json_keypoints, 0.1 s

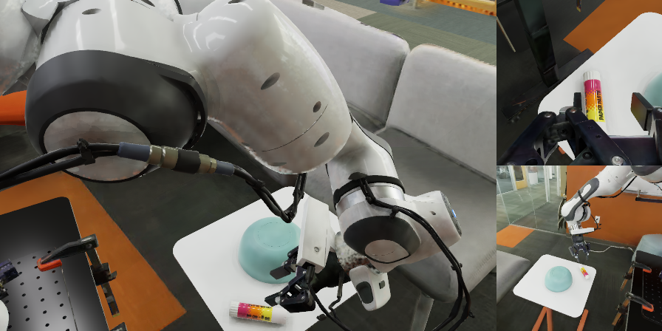R 483 -108 103, -53 48 -70, 66 75 0, 56. Camera 210 -475 744, 40 68 -61, 86 -51 0
{"arm": {"points": [547.7, -165.2, 186.6, 458.3, -136.0, 103.0, 508.7, -79.4, 103.3]}}

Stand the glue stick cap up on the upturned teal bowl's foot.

{"arm": {"points": [551.1, -167.7, 176.0, 461.4, -141.6, 91.7, 510.2, -83.7, 91.7]}}
